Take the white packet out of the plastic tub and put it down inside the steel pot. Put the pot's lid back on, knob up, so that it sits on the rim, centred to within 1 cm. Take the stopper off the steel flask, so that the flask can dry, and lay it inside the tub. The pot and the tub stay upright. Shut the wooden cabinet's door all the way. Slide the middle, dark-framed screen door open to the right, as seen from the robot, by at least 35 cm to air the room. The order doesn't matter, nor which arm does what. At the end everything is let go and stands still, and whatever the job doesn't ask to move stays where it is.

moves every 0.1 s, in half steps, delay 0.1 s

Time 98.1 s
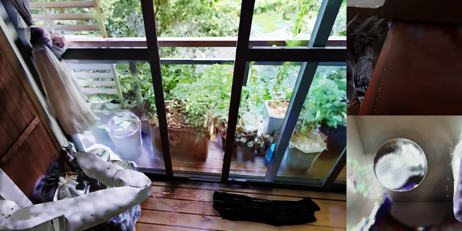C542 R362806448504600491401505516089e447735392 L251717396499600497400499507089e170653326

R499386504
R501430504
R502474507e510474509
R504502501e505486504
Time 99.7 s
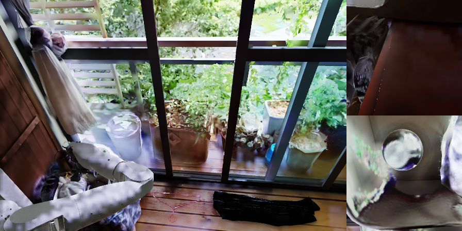C542 R362789449504600492401505516089e450727394 L251717396499600497400499507089e170653326

hold
hold
hold
hold
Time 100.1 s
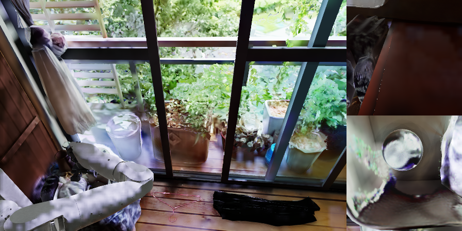C542 R362789449504600492401505516089e450727394 L251717396499600497400499507089e170653326

done
